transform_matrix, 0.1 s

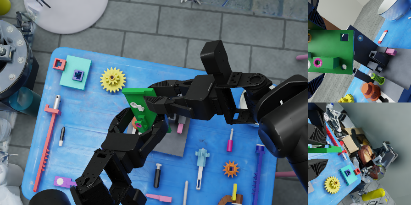R 368 7 220, 10 87 -48, 80 -36 -48, 25. L 345 16 175, 79 -37 -48, 12 87 -48, 75. Camera 172 0 1089, 21 0 -98, 1 -100 0
right matrix: 0.591 0.800 0.104 0.368 0.337 -0.362 0.869 0.007 0.733 -0.479 -0.483 0.220; gripper: 0.025
left matrix: -0.597 0.117 0.794 0.345 -0.326 0.869 -0.373 0.016 -0.733 -0.481 -0.481 0.175; gripper: 0.075

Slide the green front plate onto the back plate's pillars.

right matrix: 0.590 0.801 0.102 0.368 0.335 -0.358 0.872 0.009 0.734 -0.481 -0.479 0.222; gripper: 0.000
left matrix: -0.597 0.117 0.794 0.346 -0.325 0.869 -0.372 0.016 -0.733 -0.480 -0.481 0.176; gripper: 0.034
